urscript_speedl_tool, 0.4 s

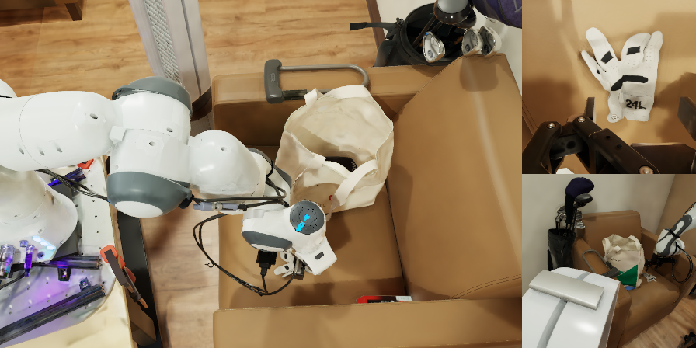R 92 1264 411, 3 100 9, 21 -10 97, 78. Camera 1112, -1 89 46, 100 1 0

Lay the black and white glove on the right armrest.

speedl(in_tool([-0.001, 0.000, 0.046, 0.00, 0.00, -0.01]), a=5)
rq_move(27)
